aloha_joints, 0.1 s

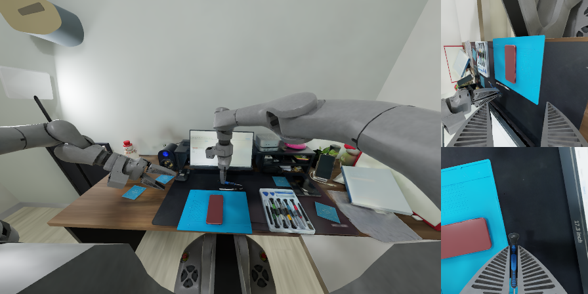R joints 11 4 -115 -49 49 -60 59, 315 6 68, 0 1 -100, 97 -26 0, 10. L joints -12 83 109 -82 67 -68 31, 218 270 158, 20 -76 -62, 0 64 -77, 97. Base. Camera -242 23 573, 89 0 -46, 0 -100 0
[-0.206, 1.450, 1.901, -1.430, 1.165, -1.195, 0.538, 0.81, 0.189, 0.064, -2.000, -0.853, 0.853, -1.044, 1.026, 0.08, 0.000, 0.000, 0.000]

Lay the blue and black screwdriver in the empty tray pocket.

[-0.206, 1.450, 1.901, -1.430, 1.165, -1.195, 0.538, 0.82, 0.190, 0.064, -2.000, -0.853, 0.853, -1.044, 1.027, 0.00, 0.000, 0.000, 0.000]
